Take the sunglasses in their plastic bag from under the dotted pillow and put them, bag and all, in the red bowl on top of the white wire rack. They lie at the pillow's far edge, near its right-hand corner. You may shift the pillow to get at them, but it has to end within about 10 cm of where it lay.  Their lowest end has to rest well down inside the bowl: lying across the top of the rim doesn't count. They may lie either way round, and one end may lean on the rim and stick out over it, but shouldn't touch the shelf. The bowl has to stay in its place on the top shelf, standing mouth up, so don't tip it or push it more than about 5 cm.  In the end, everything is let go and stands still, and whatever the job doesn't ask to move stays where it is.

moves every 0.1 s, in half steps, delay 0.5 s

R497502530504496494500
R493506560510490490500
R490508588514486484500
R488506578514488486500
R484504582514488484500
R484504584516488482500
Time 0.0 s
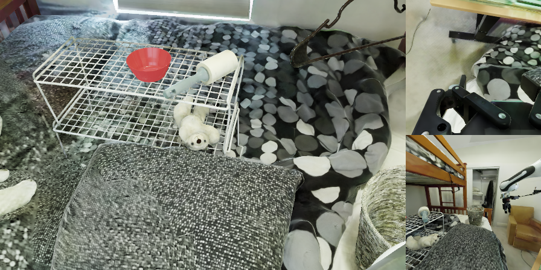C545 R557655262470595488438490578088e470554229

R484504596518486480500
R484502576516490484500
R484502578516490484500
R484502582518490482500
R484504594520488480500
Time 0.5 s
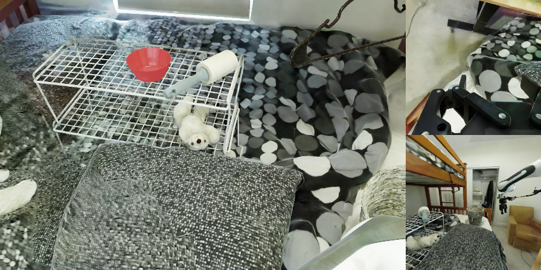C545 R556657275478597492431490571088e468554229

R484502576516490484500
R482502578516488484500
R484502582516488484500
R484504594518486482500
R486502574516490486500
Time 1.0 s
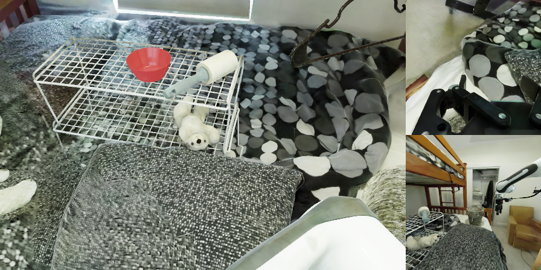C545 R555658291488599499424492564088e466554229

R486504578516488486500
R488504582516488484500
R488506596518486482500
R488508578516488488500
R488510582516488488500
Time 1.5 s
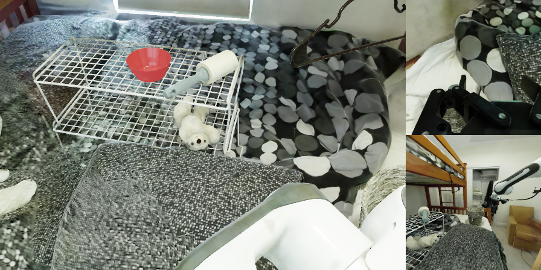C545 R552659304497600506418494558088e465554229

R492510586516486486500
R492510598518484482500
R490508580514486486500
R490510582516484486500
R492508586518484484500
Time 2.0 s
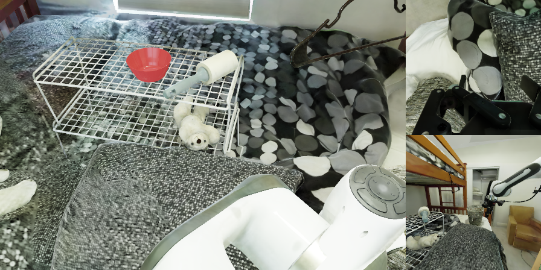C545 R550660318505599514414497551088e465554230

R492510598520482482500
R492510578514484486500
R492510580516484486500
R496508586516482482500
R496506600520480480500
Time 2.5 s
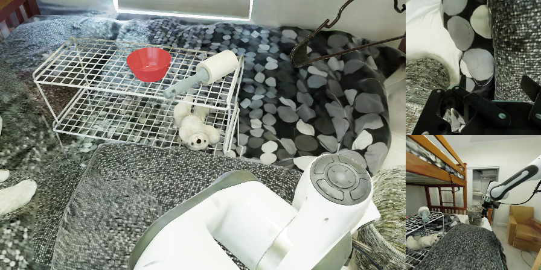C545 R548661334514596524410502543088e468554235

R496506580516482484500
R496508584512486488500
R500506590510488490500
R502504604510488490500
R504502588508490492500
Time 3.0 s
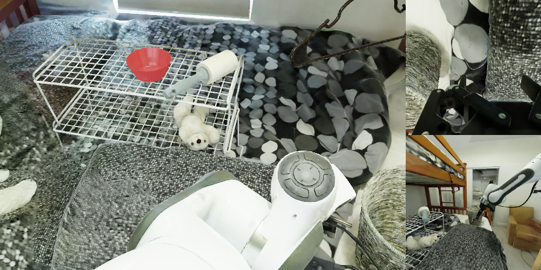C545 R547662347520592534407507536088e471554239

R504506594508492494500
R504506600510492494500
R503506612512492494500
R504506592510494496500
R504508596510492494500
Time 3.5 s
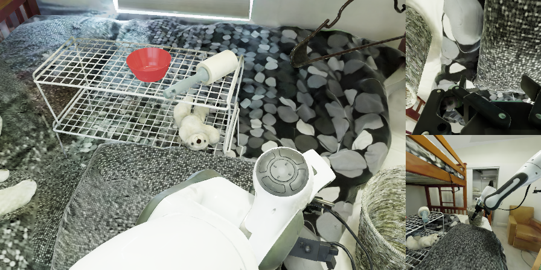C545 R545664360523588541405511529088e476556246

R506506602510492494500
R505506612512490492500
R506504594510494494500
R510508596510492494500
R512508600512492492500
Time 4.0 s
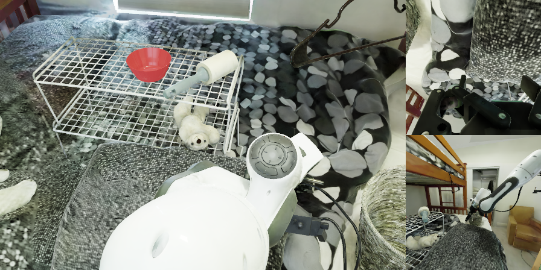C545 R544665374523586546404512524088e482559255

R513508610514492492500
R512506592512494492500
R514512596510494494500
R518514600508496494500
R519514606508496496500
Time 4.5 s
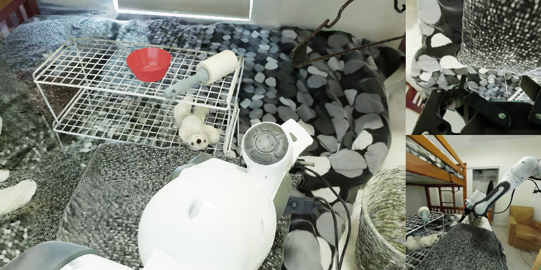C545 R543667390522582552403514519088e487564264

R520512592506496496500
R520514584504498496500
R522514573
R520512567
R519510558
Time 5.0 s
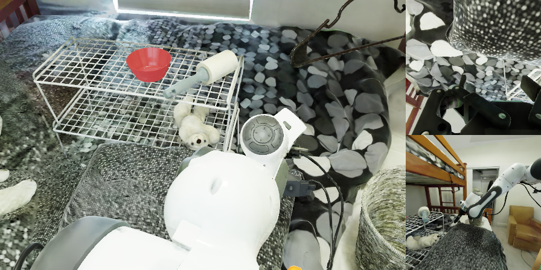C545 R543670405522579557403515516088e492570274

R517510550
R515506542
R513506536500500500500
R513504534
R511504532
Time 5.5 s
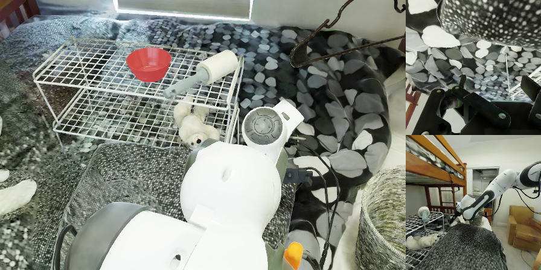C545 R545673416522578559402516515088e494577281

R509504532
R507502528
R503500522
R504498518
R502498514
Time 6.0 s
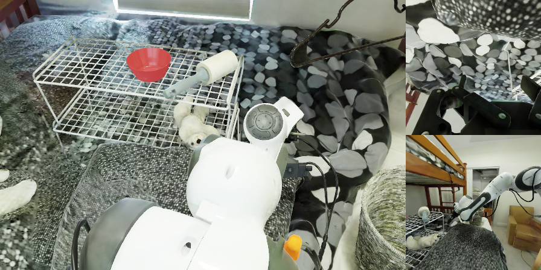C545 R546674420522577559402515515088e496581285

R502496512
R500496512
R500498510
R500498508
R502502504
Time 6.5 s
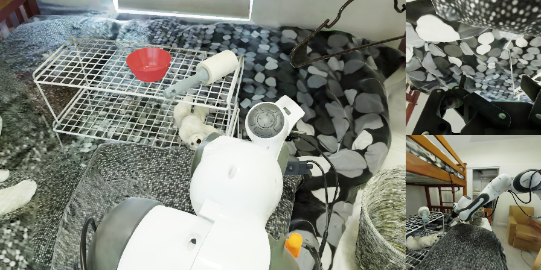C545 R547675422522577560402515516088e496583286

hold
hold
hold
hold
hold
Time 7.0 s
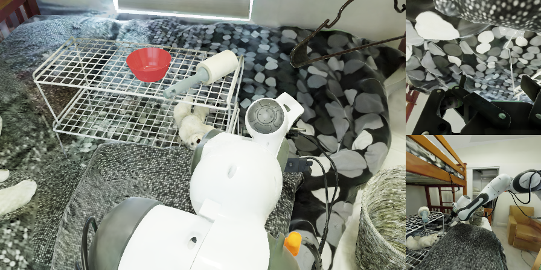C545 R547674424521578559402516515088e496584287

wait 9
R490526500488498502493
R480556502476494505493
R480560506474494505495
R476570511472492507494
R476572515470490507493
R478564517474490507495
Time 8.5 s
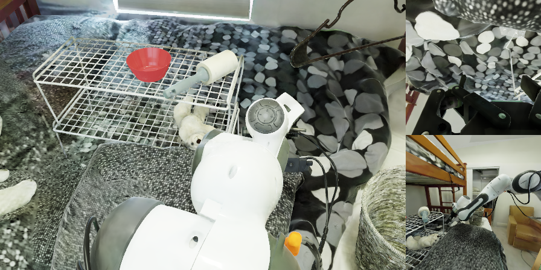C545 R547676423521578558402515515087e497585288

R482556518472492509500
R482550516468492513500
R486536516476492511500
R486530518476492511500
R486530516476494511500
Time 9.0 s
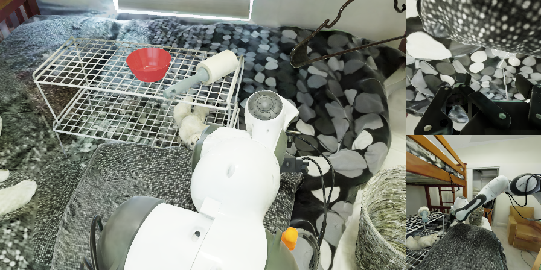C545 R544687421516589542401513510075e497589291

R482532514476494513500
R484524520484494512500
R484524520486494512500
R482524518486492512500
R480526516484492514500
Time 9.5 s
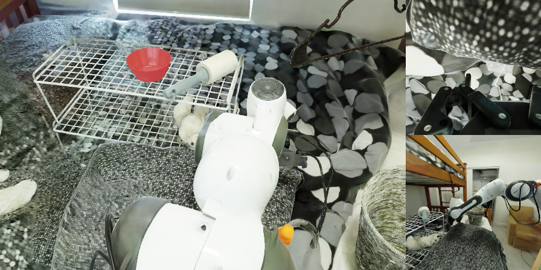C545 R542693419510596524401509508075e498596295

R478526517484492514500
R479522522490494512500
R481518524496494510500
R481514524500492508500
R481510522502492508500
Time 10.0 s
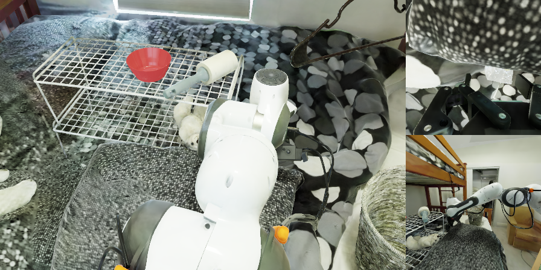C545 R542696418507599512400506507075e498604299

R482506518502492508500
R480504516502494508500
R482504514504494506500
R486504510502496504500
R492502506
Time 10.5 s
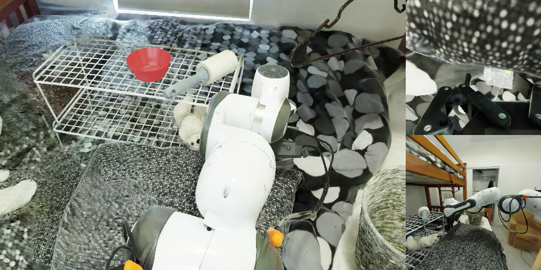C545 R542699419504600505400504507075e499613303

hold
hold
hold
R502498496
R502500496
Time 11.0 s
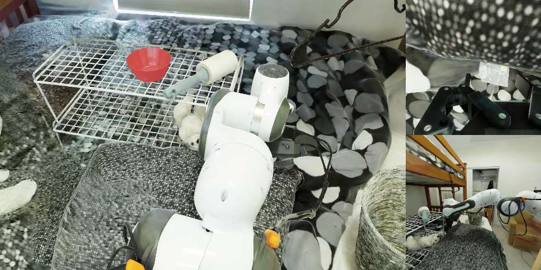C545 R539700421501600506400501504075e498616304

hold
hold
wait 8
R492516484
R489530472
R487530472
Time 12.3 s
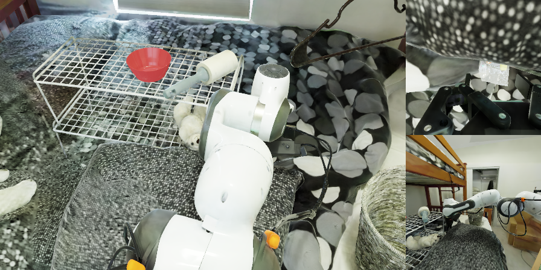C545 R540700421501600506400501504075e498616304

R489528472500500500500
R491522474
R491518478
R492514482
R494512486
R496512490
R496512492
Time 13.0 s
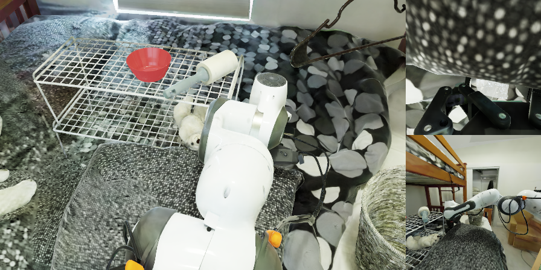C545 R538706417500600504400500503075e499613303

R496512494
R496514492
R496512492
R496508492
R498504494
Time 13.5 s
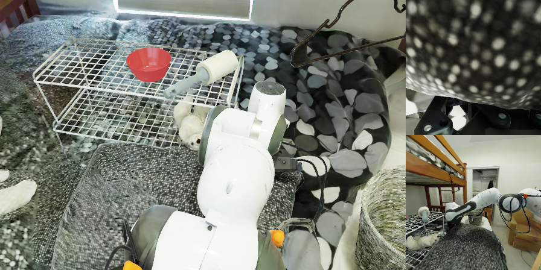C545 R537709414500600504400499503075e499611302

R498502494
R498500496
R498500496
R498500496
R498500494
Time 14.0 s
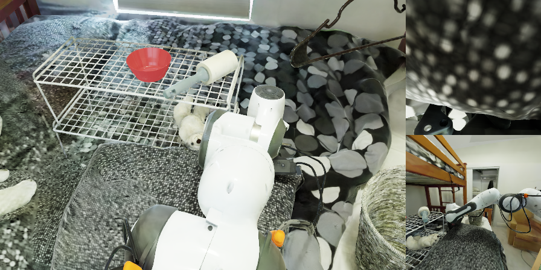C545 R537711414500600504400499503075e499610302

R498500496
hold
hold
hold
hold
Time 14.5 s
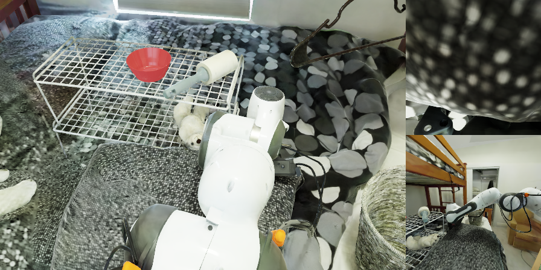C545 R537711414500600505400500503075e499609301

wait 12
R500500502498500500460
R500500502498500500460
R500502500498500500460
R500504498498500500460
R500506498498500500460
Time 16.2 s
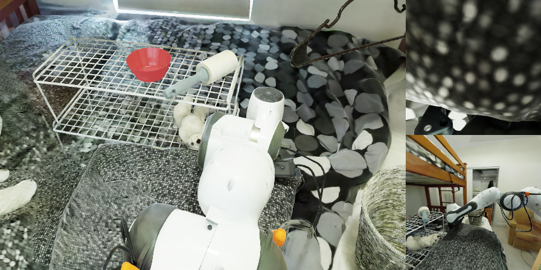C545 R537711413500600505400500503075e499608301

R500506498498500500460
R500506498498500500460
R500504498498500500460
R500504498
R500504498
